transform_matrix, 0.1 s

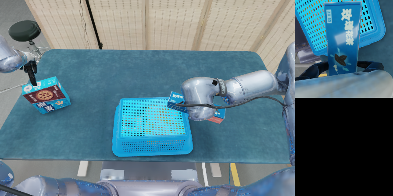R 348 -175 160, -19 15 -97, 93 -29 -22, 48, tips -5 94 120, -17 134 142, -21 81 86, -34 82 69, -52 82 66. L 439 486 199, -16 0 -99, 88 45 -14, 81, tips -5 77 134, 7 147 144, 16 75 90, 28 82 72, 46 81 66. Camera -4 -2 704, 58 2 -82, 4 -100 0
right matrix: 0.312 0.932 -0.186 0.348 0.946 -0.287 0.153 -0.175 0.089 -0.224 -0.971 0.160; gripper: 0.048; thumb: -0.005 0.094 0.120; index: -0.017 0.134 0.142; middle: -0.021 0.081 0.086; ring: -0.034 0.082 0.069; little: -0.052 0.082 0.066
left matrix: -0.445 0.881 -0.162 0.439 0.892 0.451 0.004 0.486 0.076 -0.143 -0.987 0.199; gripper: 0.081; thumb: -0.005 0.077 0.134; index: 0.007 0.147 0.144; middle: 0.016 0.075 0.090; ring: 0.028 0.082 0.072; little: 0.046 0.081 0.066

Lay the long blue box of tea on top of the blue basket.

right matrix: 0.248 0.948 -0.197 0.339 0.965 -0.223 0.138 -0.150 0.087 -0.225 -0.971 0.162; gripper: 0.000
left matrix: -0.444 0.881 -0.162 0.439 0.893 0.451 0.002 0.486 0.075 -0.144 -0.987 0.199; gripper: 0.087; index: 0.007 0.147 0.145
